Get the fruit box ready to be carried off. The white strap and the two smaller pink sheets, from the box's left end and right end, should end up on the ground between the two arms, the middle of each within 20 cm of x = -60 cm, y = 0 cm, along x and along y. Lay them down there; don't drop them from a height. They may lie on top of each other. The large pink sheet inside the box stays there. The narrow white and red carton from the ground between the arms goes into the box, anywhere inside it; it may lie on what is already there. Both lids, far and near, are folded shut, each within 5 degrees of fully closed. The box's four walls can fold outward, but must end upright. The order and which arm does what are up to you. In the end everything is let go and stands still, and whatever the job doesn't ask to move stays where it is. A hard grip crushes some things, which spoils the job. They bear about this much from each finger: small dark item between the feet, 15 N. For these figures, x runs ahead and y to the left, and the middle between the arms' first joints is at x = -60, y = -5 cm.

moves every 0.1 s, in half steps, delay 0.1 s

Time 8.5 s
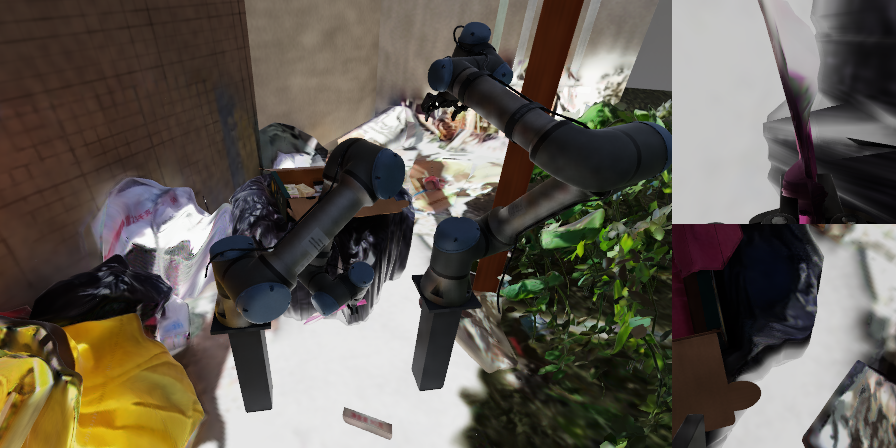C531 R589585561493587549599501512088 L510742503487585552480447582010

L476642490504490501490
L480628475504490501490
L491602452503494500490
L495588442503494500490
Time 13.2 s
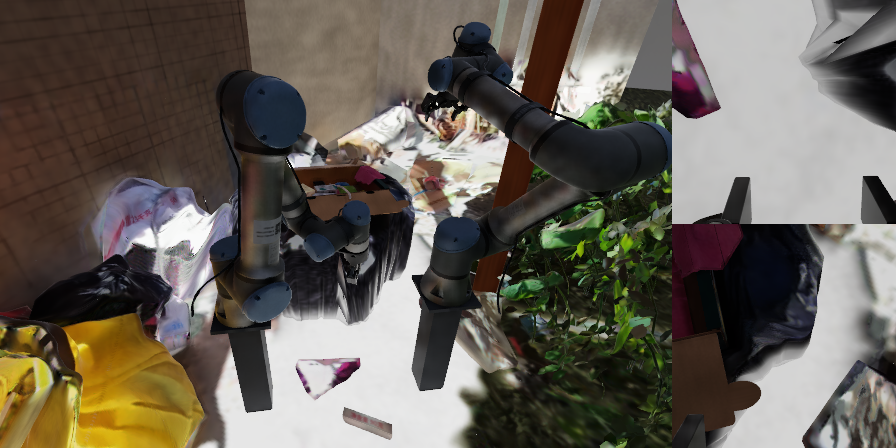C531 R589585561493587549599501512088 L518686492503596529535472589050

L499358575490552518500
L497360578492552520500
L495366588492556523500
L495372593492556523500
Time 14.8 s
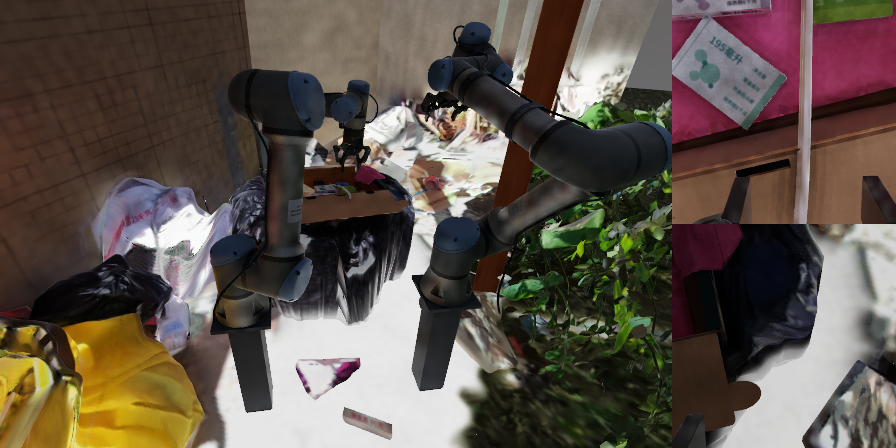C531 R589585561493587549599501512088 L515637582492599508599507510050

L500500540496506501500
L500500517
hold
hold
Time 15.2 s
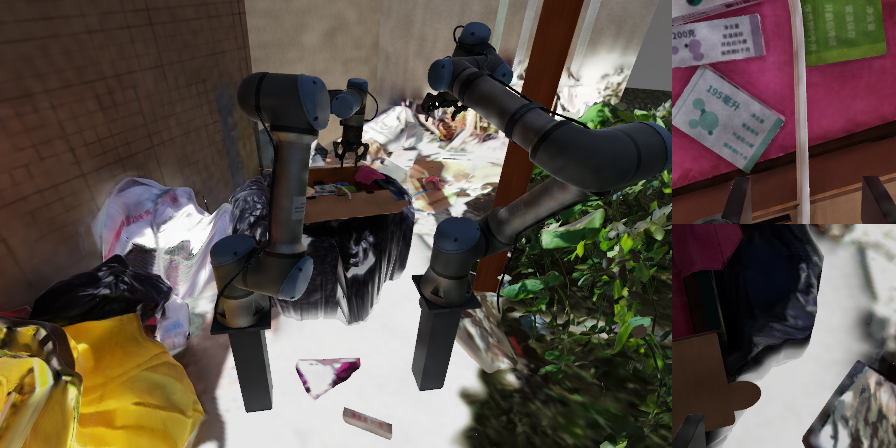C531 R589585561493587549599501512088 L515637587491599506599508507050

hold
L497530511
L492562523503500500500
L488598533
L486608534501498499500
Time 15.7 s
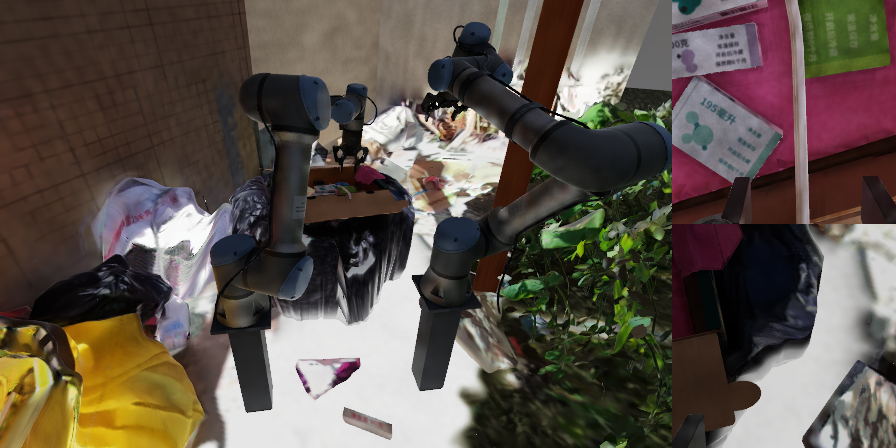C531 R589585561493587549599501512088 L514646591492599508599508507050

L490600524
L495586514
L497572506
L497566503
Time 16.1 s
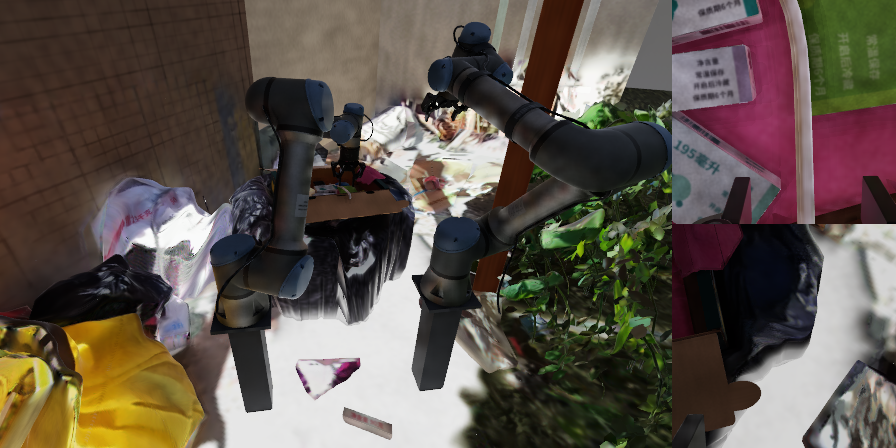C531 R589585561493587549599501512088 L513663595492599508599507508050

L499540499
L499518499
hold
hold
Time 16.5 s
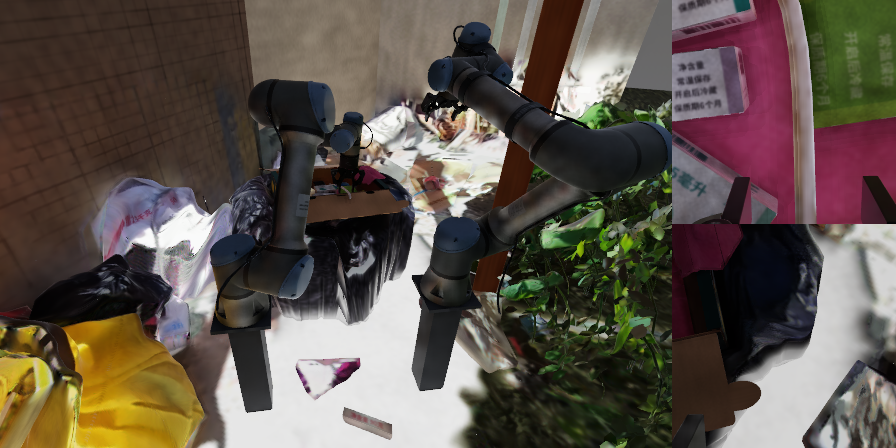C531 R589585561493587549599501512088 L512668594492599508599507508050

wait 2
L500500500500500500460
L500500500500500500460
L500500500500500500460
L500500500500500500465
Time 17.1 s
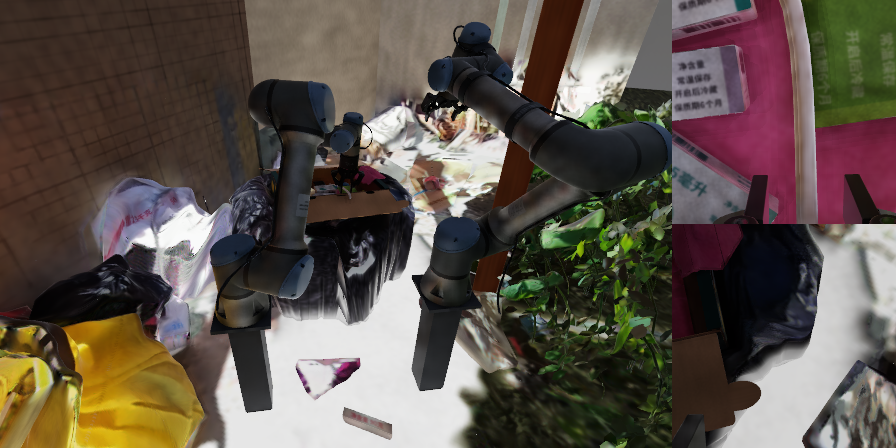C531 R589585561493587549599501512088 L512668594492599508599507508019

L500500500500500500480
L500500500500500500490
L500500500500500500490
L500500500500500500490
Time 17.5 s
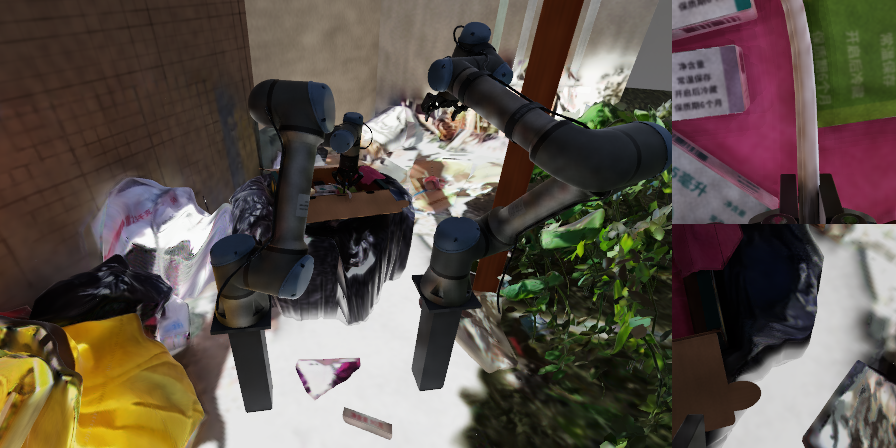C531 R589585561493587549599501512088 L512668594492599508599507508010

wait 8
L500472500
L500444500
L503398491
L504374484
L507364470
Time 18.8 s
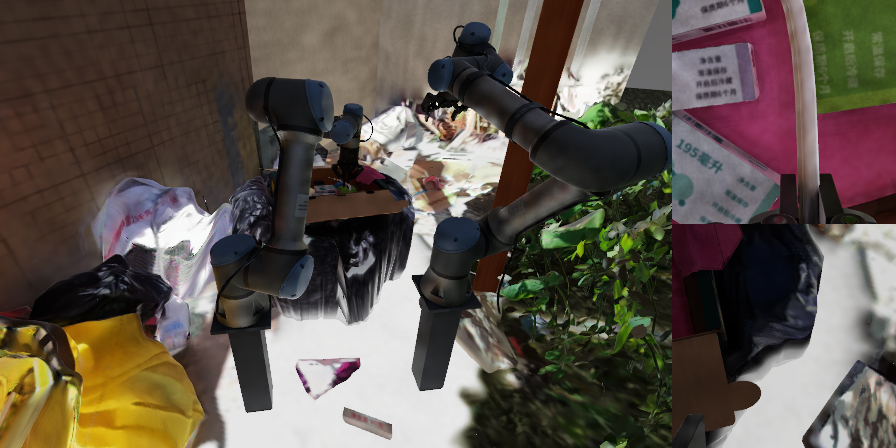C531 R589585561493587549599501512088 L512654593492599507599508508010

L508372460
L507402462
L505426472
L503462489
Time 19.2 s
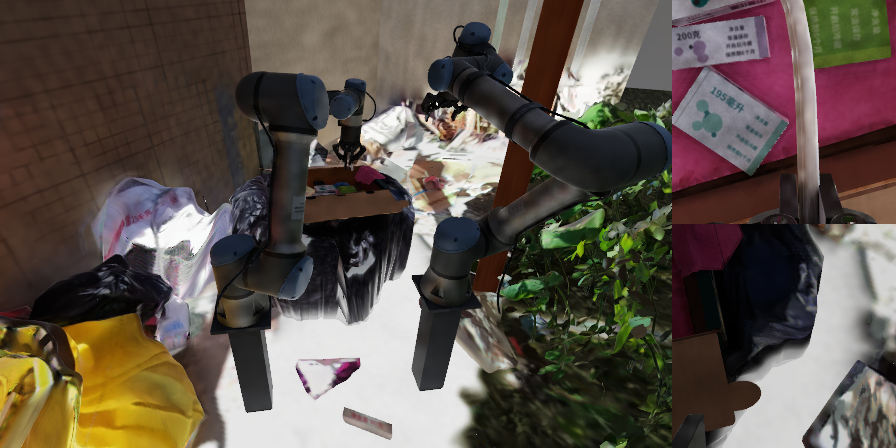C531 R589585561493587549599501512088 L513636586492599507599507508010

L501480496
L500494500
L500496500
L500496500
L500496500
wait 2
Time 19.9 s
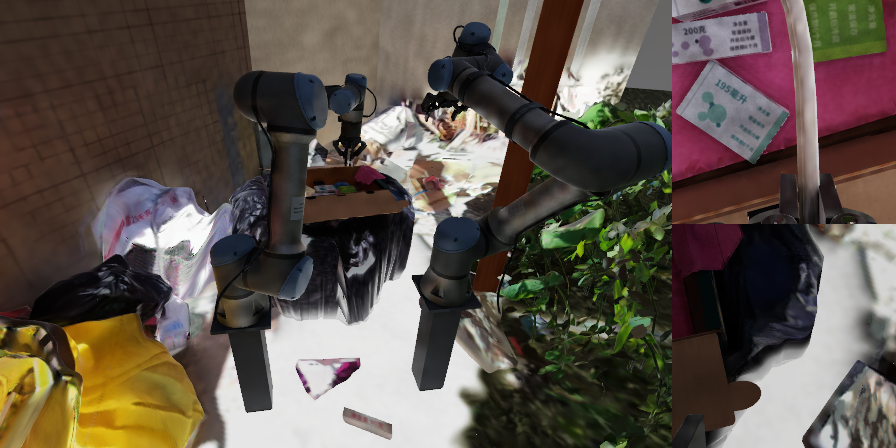C531 R589585561493587549599501512088 L514633586492599507599507508010

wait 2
L502498469501490501490
L504498439504480501490
L506498391506466500490
L506500368507458499490
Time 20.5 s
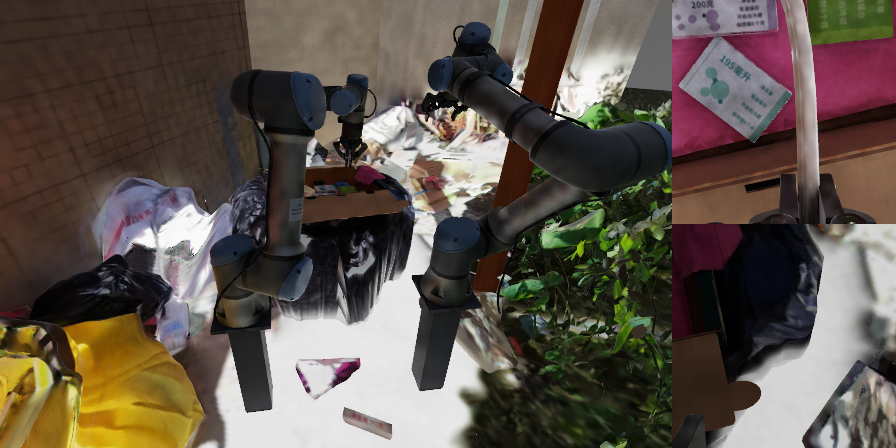C531 R589585561493587549599501512088 L514633576491599509598508519010

L505498349508452500490
L504498350508452500490
L504506347508452500490
L504512347508452500490
